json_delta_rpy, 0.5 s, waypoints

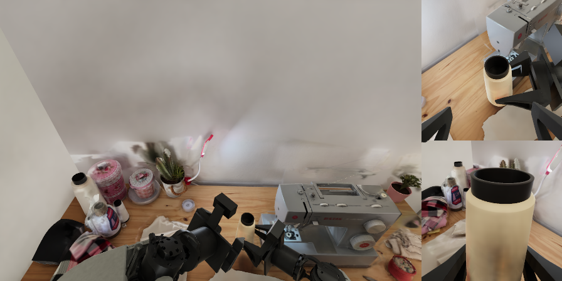R 457 -41 288, 63 76 -18, 77 -64 0, 50. L 416 19 382, 59 -58 -56, -71 -71 -2, 78. Base. Camera 153 62 857, 79 0 -61, 1 -100 1

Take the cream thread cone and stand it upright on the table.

{"right": {"position": {"x": 0.5, "y": 9.5, "z": -3.6}, "rotation": {"roll": 0.1, "pitch": 0.0, "yaw": 0.0}, "grip": 0.39}, "left": {"position": {"x": 5.4, "y": 2.0, "z": 3.2}, "rotation": {"roll": 0.1, "pitch": -1.2, "yaw": 0.8}}}
